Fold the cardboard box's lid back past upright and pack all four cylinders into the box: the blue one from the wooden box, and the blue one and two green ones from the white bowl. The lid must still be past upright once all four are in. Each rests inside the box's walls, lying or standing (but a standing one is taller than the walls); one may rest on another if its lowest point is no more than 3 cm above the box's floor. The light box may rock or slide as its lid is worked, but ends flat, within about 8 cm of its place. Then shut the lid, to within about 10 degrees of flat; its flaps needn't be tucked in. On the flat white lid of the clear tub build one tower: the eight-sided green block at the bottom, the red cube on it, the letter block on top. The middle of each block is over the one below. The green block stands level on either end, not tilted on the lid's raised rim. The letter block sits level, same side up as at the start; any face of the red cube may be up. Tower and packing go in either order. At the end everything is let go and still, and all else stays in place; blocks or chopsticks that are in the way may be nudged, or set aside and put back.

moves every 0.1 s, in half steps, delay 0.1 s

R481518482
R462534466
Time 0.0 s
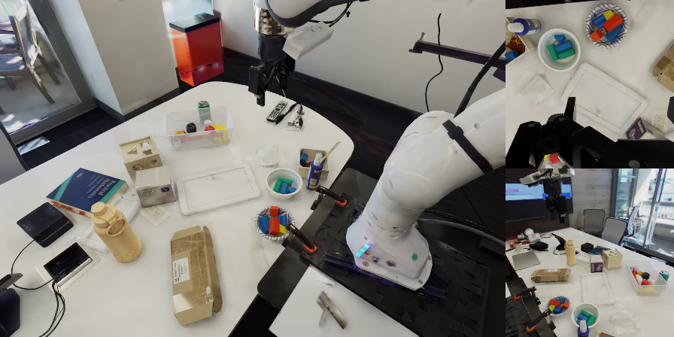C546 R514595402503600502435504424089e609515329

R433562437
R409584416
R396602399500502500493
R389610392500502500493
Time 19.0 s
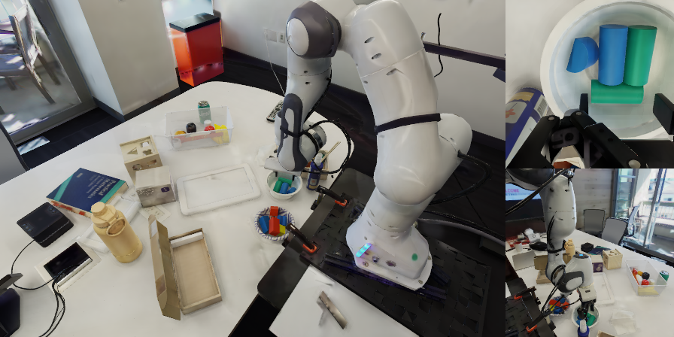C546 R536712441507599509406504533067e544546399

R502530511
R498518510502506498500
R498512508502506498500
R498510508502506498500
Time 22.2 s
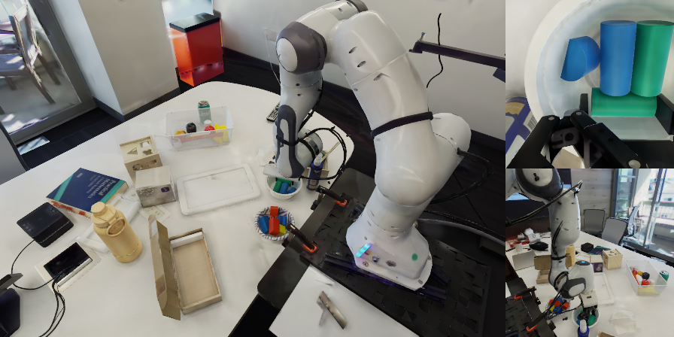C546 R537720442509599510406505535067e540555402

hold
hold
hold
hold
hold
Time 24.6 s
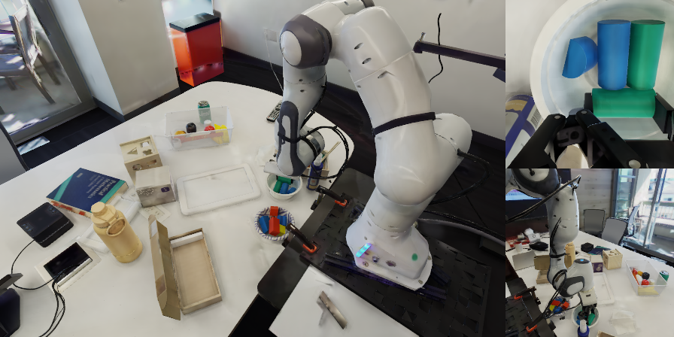C546 R536716442506599510406503535059e542551401

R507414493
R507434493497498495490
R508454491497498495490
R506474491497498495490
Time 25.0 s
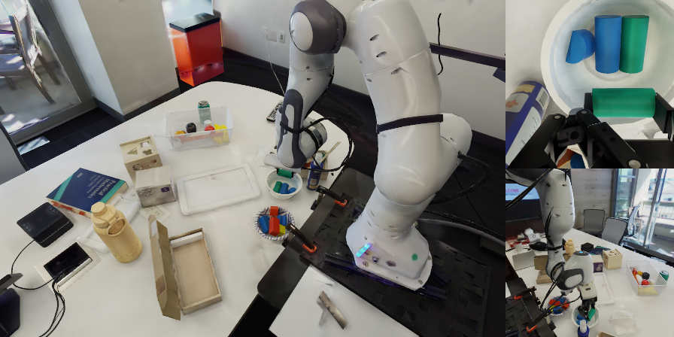C546 R536707442506599510406502535057e546543397

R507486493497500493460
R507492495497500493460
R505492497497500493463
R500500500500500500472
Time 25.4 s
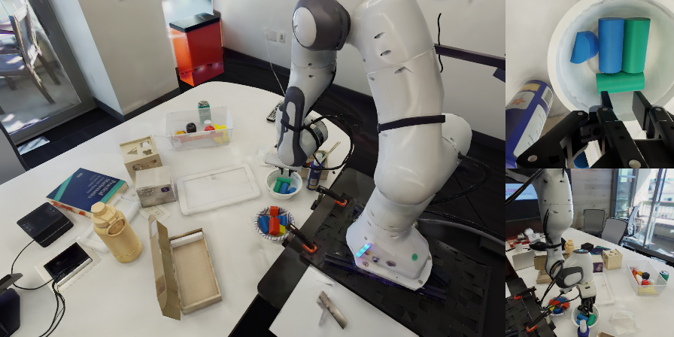C546 R536705441506599510406503535028e547541396

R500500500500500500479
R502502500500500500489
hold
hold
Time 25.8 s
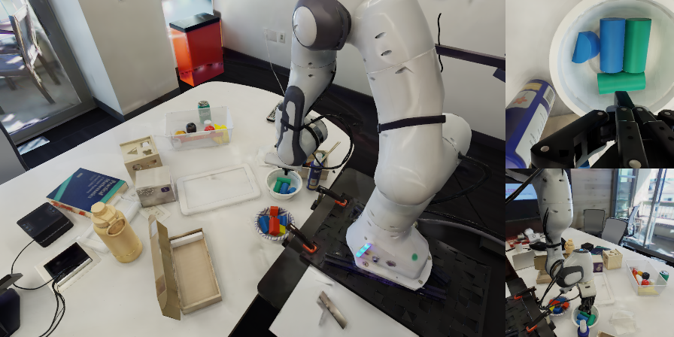C546 R537705441507599509406504535000e547540396

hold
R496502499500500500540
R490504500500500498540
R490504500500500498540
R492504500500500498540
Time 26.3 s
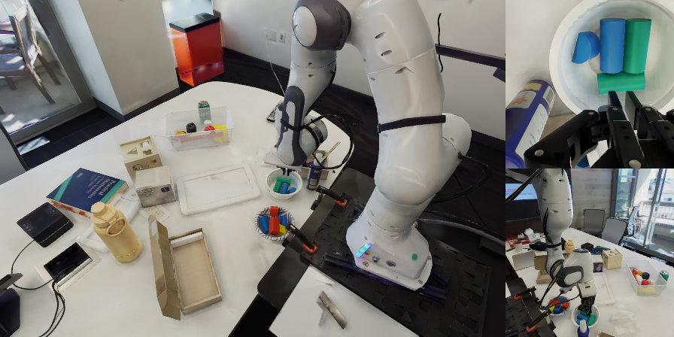C546 R536705441507599509406504534018e547540395

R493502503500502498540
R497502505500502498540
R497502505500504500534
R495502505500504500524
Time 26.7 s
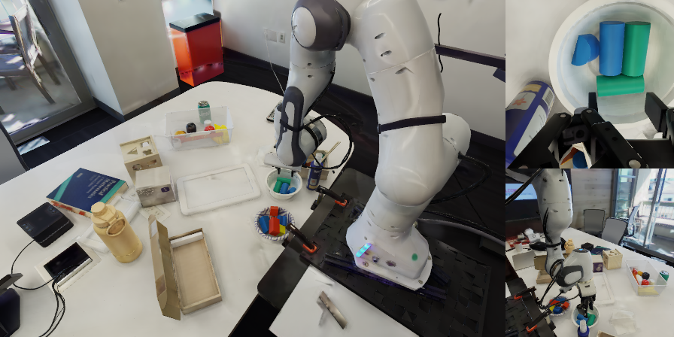C546 R536705440508599509406504534057e546540395

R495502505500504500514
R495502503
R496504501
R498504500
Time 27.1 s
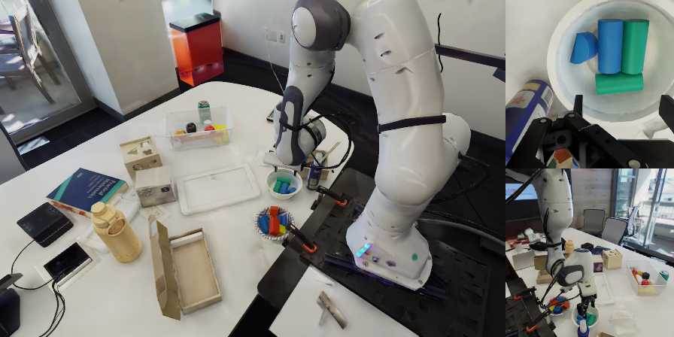C546 R536705441508599509406505534076e546540395

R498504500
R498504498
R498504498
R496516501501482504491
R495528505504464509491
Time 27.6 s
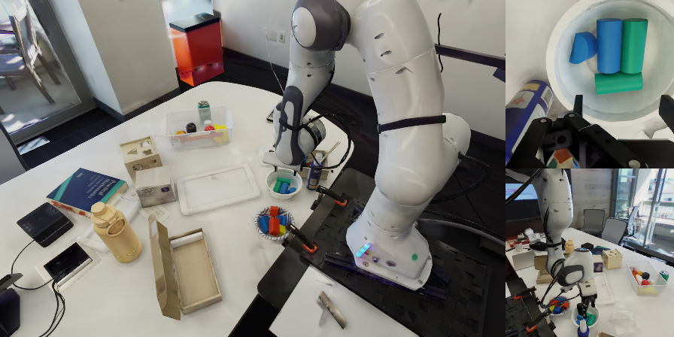C546 R536705441508599509406505535075e546541395

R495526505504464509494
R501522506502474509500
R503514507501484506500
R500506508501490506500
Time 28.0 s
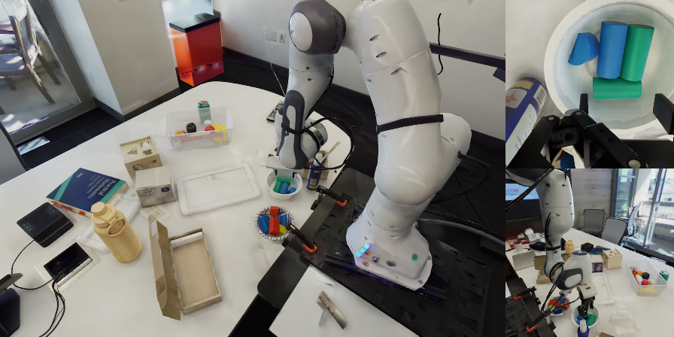C546 R535708440505599510403503524067e545543397

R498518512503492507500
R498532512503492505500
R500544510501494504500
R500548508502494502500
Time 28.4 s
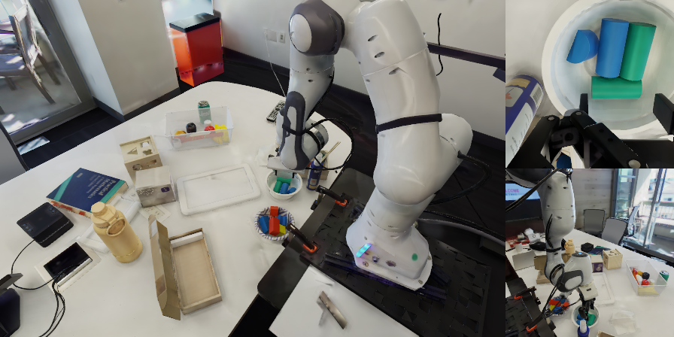C546 R535709441504599511403502522067e545545399

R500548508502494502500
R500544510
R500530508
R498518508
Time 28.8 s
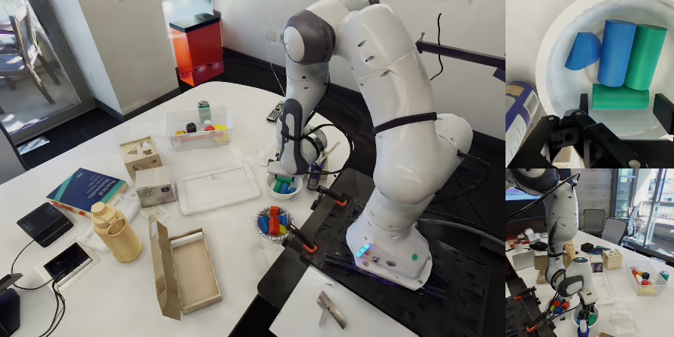C546 R535715441504599511402502521067e543550401

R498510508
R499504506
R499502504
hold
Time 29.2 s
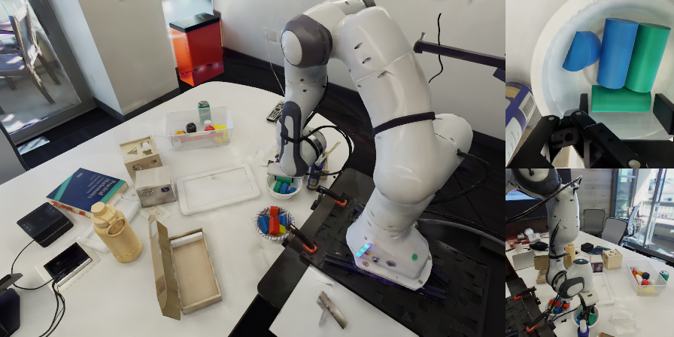C546 R535717442504599511402502521067e543552402

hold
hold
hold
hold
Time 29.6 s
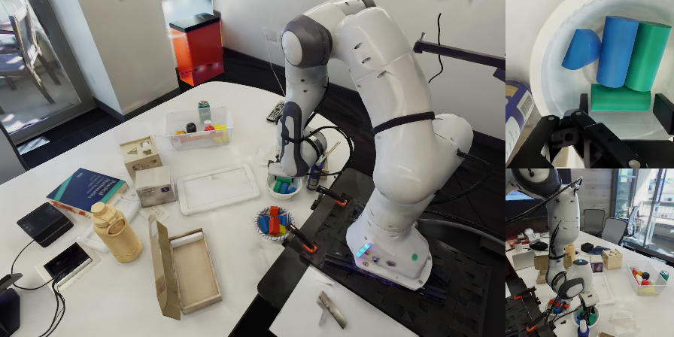C546 R535717442503599511402501520067e543553403

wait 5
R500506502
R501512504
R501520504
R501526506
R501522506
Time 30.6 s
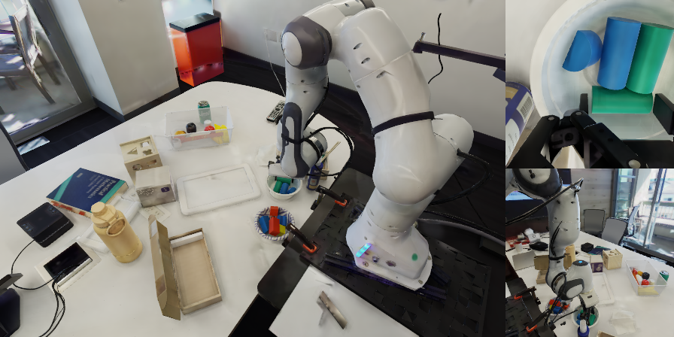C546 R535718442503599511402501519067e543553403

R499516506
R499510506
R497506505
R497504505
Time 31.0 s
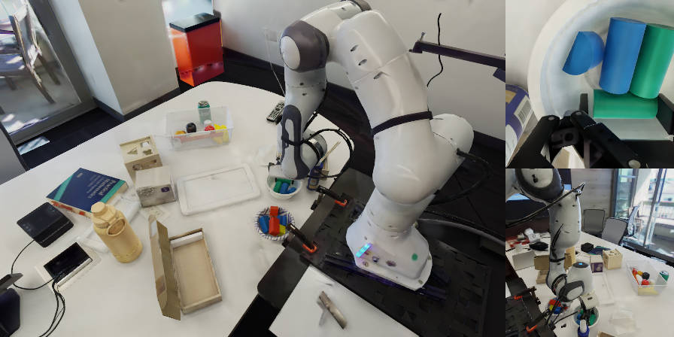C546 R536720442503599511402501519067e542555404

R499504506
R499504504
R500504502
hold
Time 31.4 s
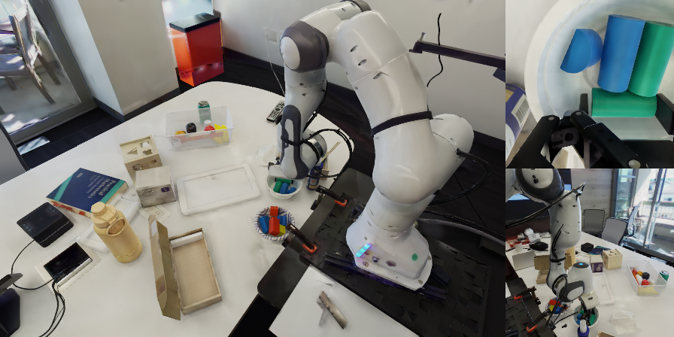C546 R535720443503599511402500519067e542556405

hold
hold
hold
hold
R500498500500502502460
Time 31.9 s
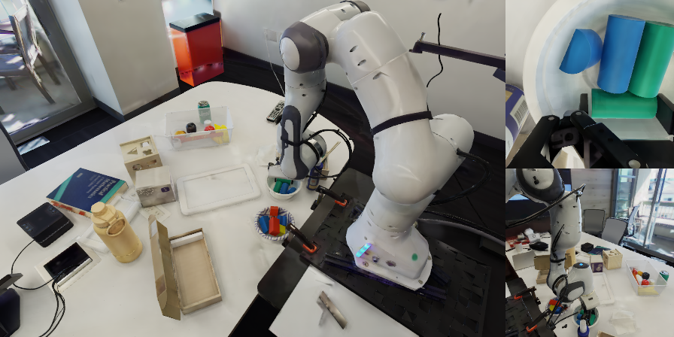C546 R535721443503599511402500519067e542556405

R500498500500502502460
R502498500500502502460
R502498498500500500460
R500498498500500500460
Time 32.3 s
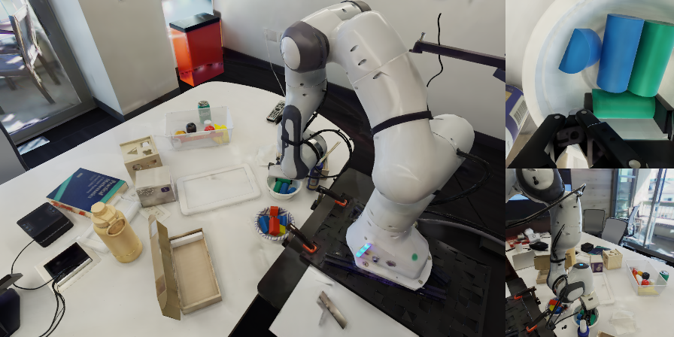C546 R535721443502599511402500520059e543556405

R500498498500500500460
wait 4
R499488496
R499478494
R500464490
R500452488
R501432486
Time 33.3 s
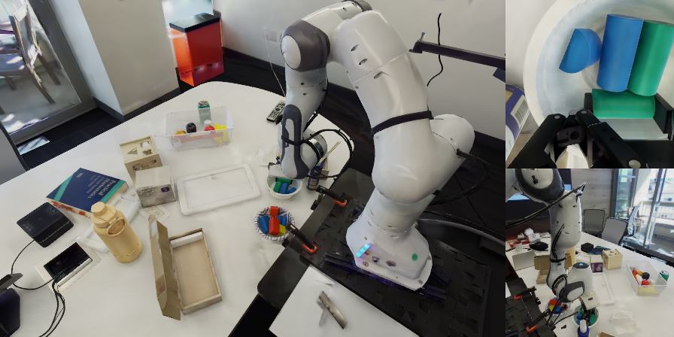C546 R535720443502599511402499520059e543555405

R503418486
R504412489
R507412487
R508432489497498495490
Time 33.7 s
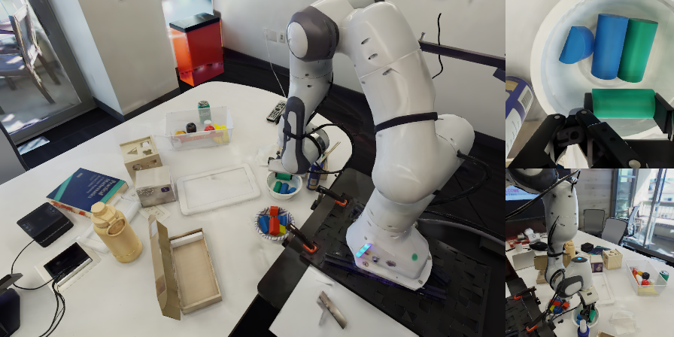C546 R534713443500599512402497521059e545549402

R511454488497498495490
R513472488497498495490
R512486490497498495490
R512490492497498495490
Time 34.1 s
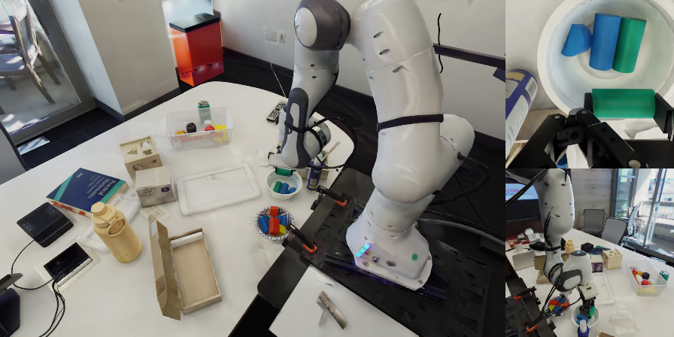C546 R534706442500599512402497521059e549542399

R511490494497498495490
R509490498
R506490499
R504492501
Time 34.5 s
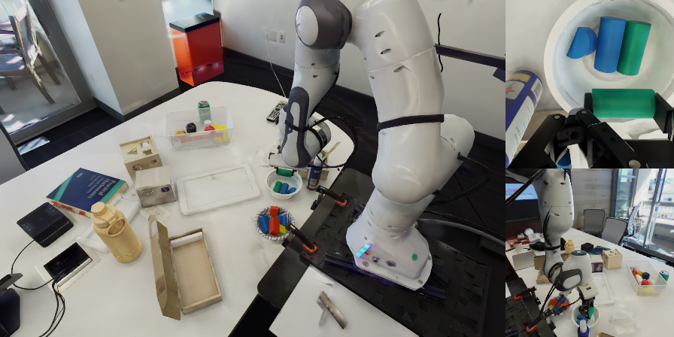C546 R535705441501599511402499520059e549541398

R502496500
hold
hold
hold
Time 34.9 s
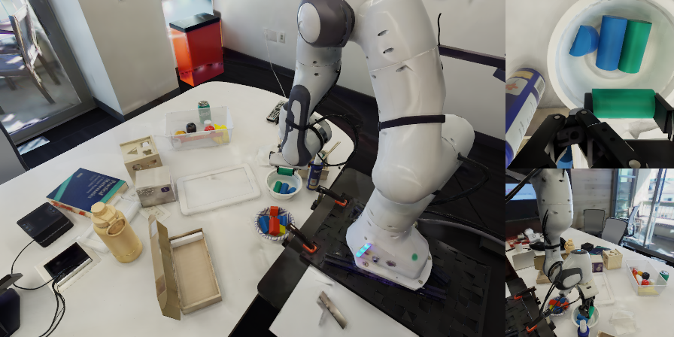C546 R536704441502599511402500520059e550540397

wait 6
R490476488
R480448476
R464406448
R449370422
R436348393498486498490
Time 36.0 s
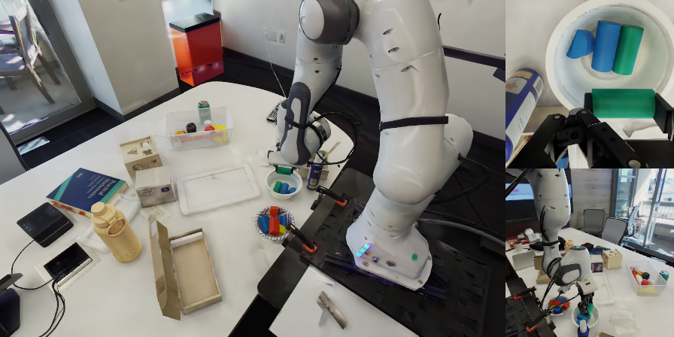C546 R534701440502599511402500518059e550537395

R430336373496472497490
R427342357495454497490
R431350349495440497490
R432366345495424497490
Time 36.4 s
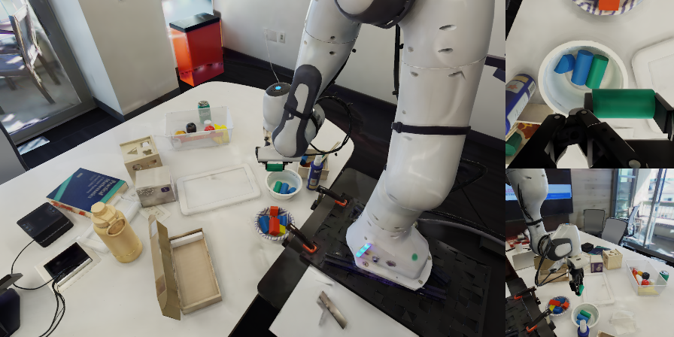C546 R521679422504599510400503501059e558520372

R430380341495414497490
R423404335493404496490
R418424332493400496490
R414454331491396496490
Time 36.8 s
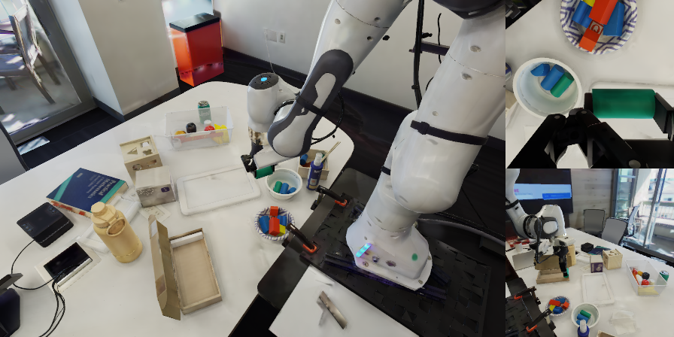C546 R509663399503600509409506458059e573512357

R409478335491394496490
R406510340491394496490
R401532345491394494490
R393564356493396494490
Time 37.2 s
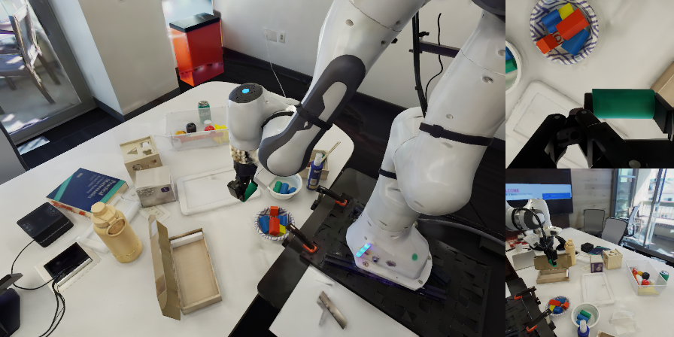C546 R497659374501600506445505417059e575511351

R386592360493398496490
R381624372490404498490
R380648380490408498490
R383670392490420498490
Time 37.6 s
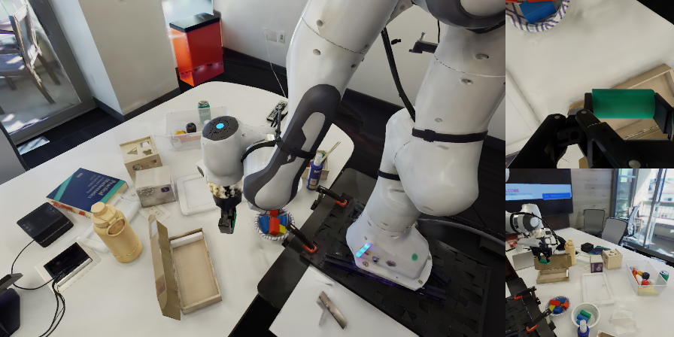C546 R485668354500600504494504400059e559516349

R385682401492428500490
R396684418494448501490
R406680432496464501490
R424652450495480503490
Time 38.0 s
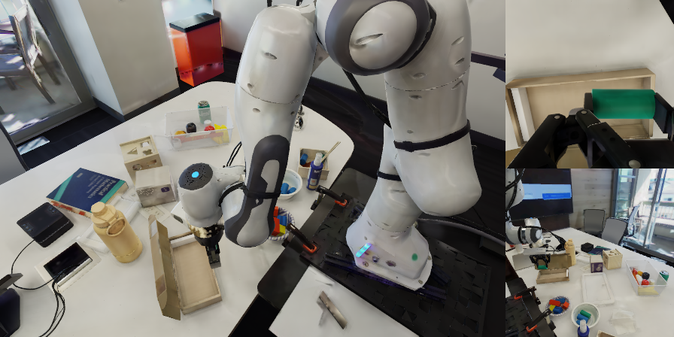C546 R473690340502600502528501404059e534530348

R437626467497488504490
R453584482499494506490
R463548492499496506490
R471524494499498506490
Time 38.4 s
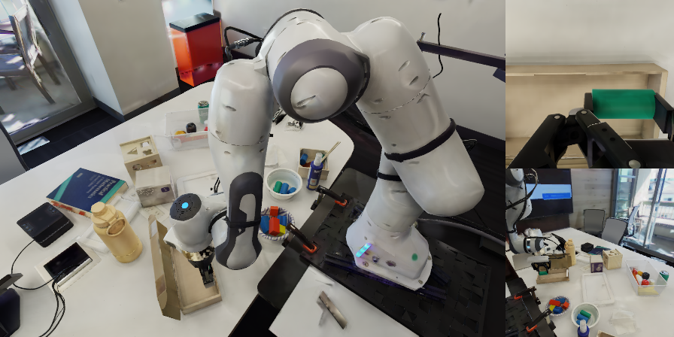C546 R467707336503600501534500406059e521544346

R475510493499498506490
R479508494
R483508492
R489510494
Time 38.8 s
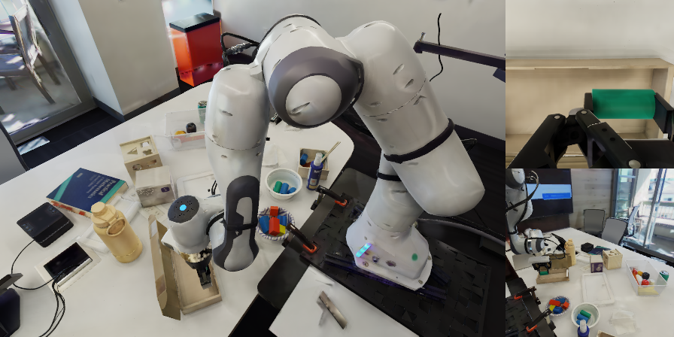C546 R465708336502600501534500406059e519546345

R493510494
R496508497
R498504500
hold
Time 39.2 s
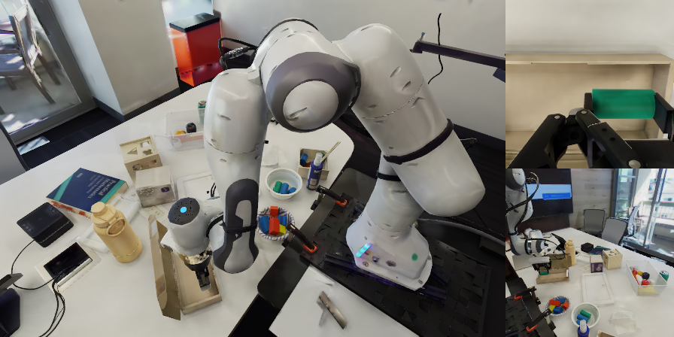C546 R464709335500600501535501406059e518547345

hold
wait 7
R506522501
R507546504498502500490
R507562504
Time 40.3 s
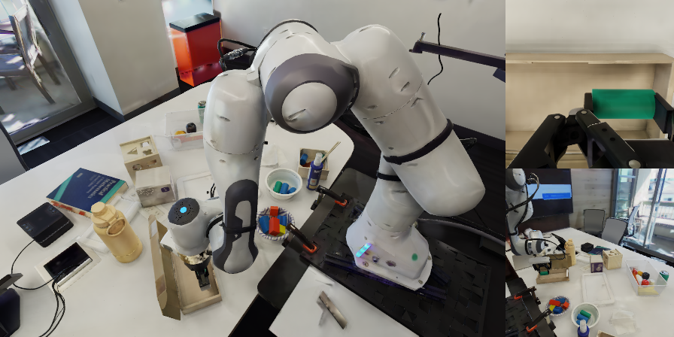C546 R464710335500600501535501406059e518548345

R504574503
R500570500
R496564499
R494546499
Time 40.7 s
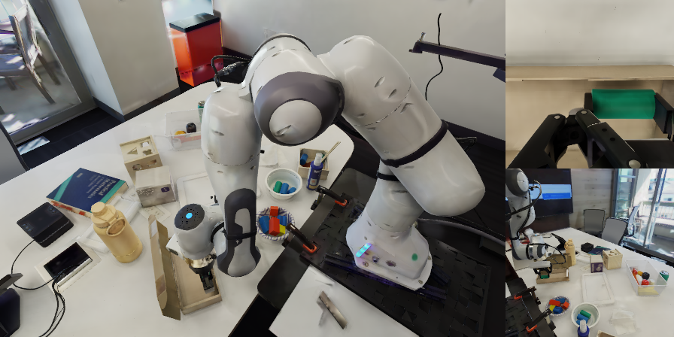C546 R466718336501600500534500406059e515553345

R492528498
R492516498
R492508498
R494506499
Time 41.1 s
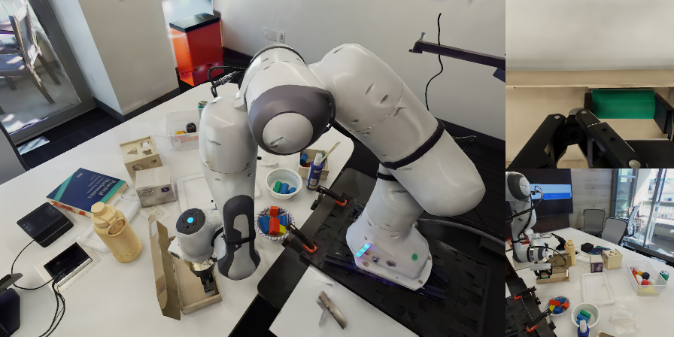C546 R466721336501600500534499406059e513557345

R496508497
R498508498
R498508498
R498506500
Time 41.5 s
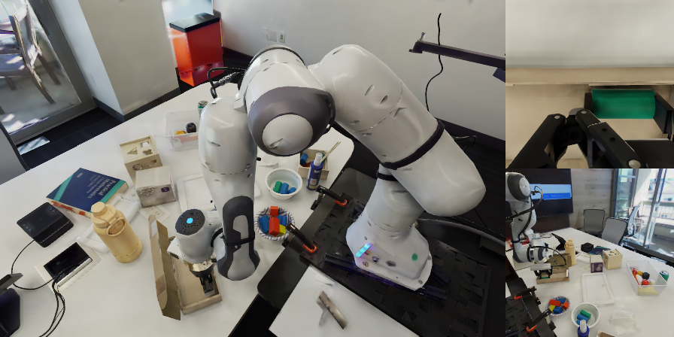C546 R465722336500600500535500406059e512557345

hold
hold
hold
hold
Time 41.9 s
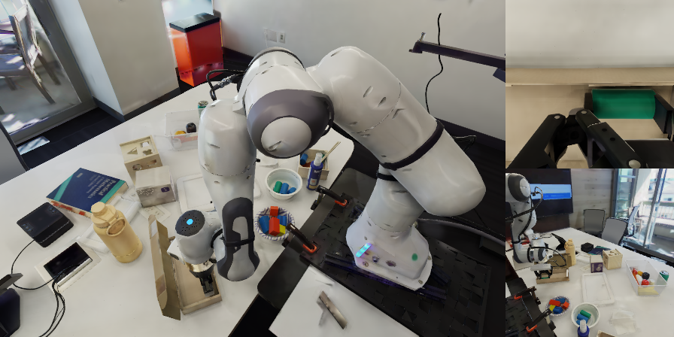C546 R465723336500600500535500406059e512558344

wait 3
R502498498500502500514
R502498498500502500508
R502498498500500500508
hold
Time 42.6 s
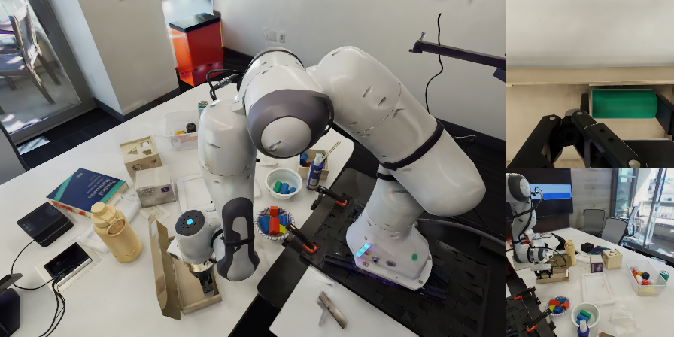C546 R465722336500600500534500406066e512558344

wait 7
R506480501
R508462502
R508434502
R510412502
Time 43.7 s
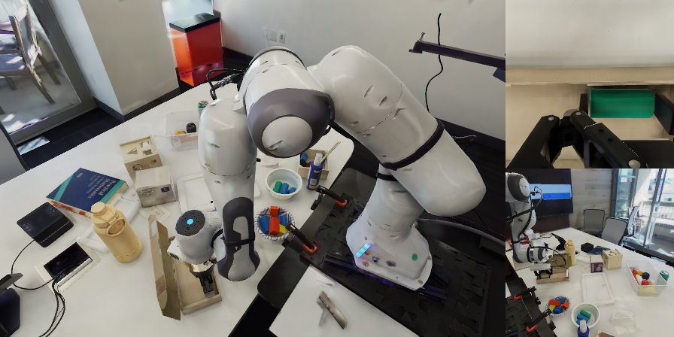C546 R465721335500600500534500406067e513557344

R520402520500502498500
R533402539
R559414579500514492500
R580426616498524487500
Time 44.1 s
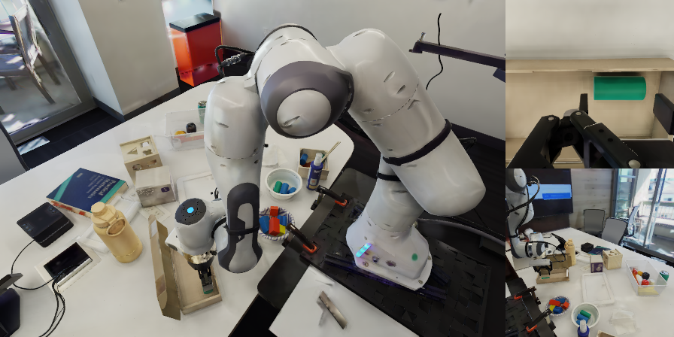C546 R465711338498600500533501405067e518548346

R600440643497538483487
R609448655495548483487
R614456654496556481474
R615460646494558480485
